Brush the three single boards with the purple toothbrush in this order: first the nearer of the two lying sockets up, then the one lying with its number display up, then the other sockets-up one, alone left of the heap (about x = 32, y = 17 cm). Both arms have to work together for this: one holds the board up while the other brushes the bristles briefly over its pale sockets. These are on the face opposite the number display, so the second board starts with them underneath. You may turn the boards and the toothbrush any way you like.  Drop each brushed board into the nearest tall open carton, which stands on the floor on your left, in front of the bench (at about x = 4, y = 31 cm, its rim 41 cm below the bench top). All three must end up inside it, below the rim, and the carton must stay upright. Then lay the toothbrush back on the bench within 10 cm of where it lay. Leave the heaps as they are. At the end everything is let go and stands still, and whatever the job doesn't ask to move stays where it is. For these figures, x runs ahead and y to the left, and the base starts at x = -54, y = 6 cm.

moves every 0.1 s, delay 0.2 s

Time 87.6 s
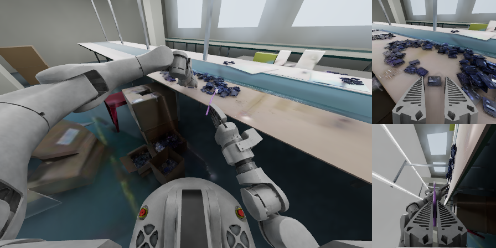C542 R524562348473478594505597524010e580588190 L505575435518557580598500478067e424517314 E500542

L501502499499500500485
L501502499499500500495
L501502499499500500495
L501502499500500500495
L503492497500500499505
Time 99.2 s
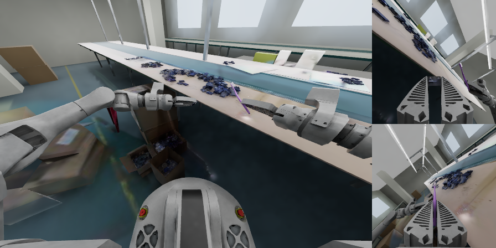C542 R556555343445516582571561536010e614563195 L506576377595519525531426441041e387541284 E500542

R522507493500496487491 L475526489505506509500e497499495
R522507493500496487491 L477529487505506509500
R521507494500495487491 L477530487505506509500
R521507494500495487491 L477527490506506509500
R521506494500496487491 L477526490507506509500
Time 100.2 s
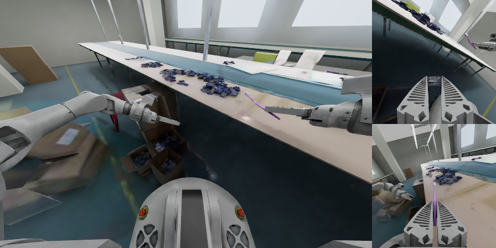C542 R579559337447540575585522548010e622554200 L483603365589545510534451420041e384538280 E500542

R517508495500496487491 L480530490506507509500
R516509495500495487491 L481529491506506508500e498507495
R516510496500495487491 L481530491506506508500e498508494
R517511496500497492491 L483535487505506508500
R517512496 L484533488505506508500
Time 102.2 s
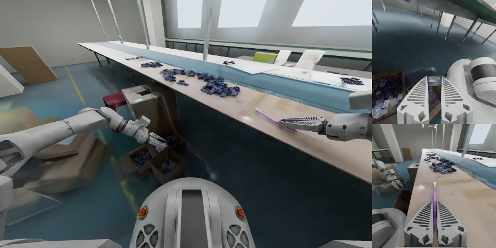C542 R597573333454554571583498556010e621551196 L462637355574567505526478406041e383542276 E500542

R501503499 L500503498
R501503499 L500502498
L500502499
L500502499
hold
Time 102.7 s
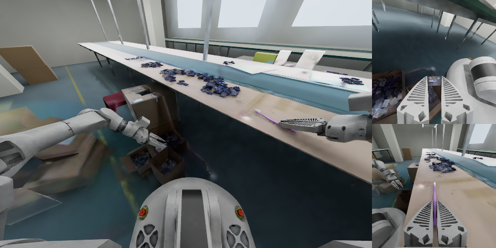C542 R597574332454554570583498556010e621551196 L462638355574567505526478406041e383542276 E500542

hold
hold
R500500501500500500531 L500500500500500500528
R500500501500500500531 L500500500500500500528
R500500500500500500524 L500500500500500500517
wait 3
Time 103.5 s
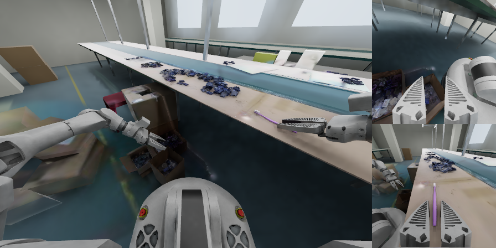C542 R597575332454554570583498556038e621551196 L462638355574567504525478406067e383542276 E500542

hold
R500493500 L500493500
R500485499 L500485500
R502475495 L499472501
R505469491 L499464501
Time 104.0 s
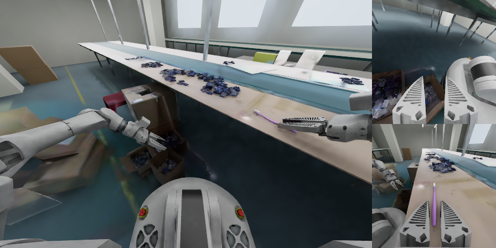C542 R597573332454554571583497556038e621550196 L462637354574567504525478406067e382541276 E500542

R508471488 L499463502
R508476487 L499466502
R505487492 L499480502
R502496497 L499492501
L499498500
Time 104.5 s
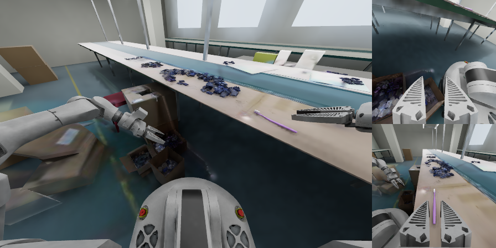C542 R600560328454554570583497556038e623547197 L462622354574567504525479406067e380535274 E500542

hold
hold
hold
hold
hold
hold
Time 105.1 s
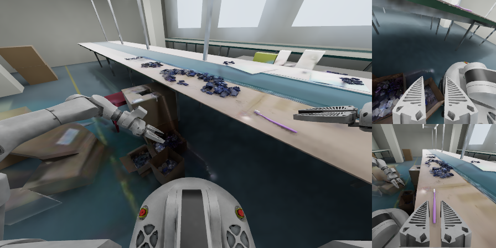C542 R600559327454554570583498556038e623546197 L462621354574567504525479406067e380534273 E500542

hold
hold
hold
hold
hold
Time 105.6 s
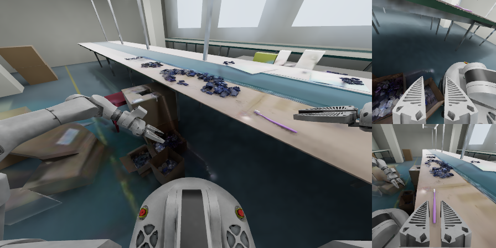C542 R600559327454554570583498556038e623546197 L462621354574567504525478406067e380534273 E500542

hold
hold
hold
hold
hold
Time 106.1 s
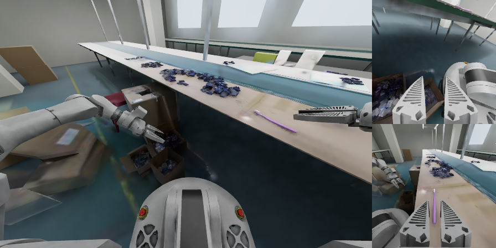C542 R600559327454554570583498556038e623546197 L462621354574567504525478406067e380534273 E500542

done
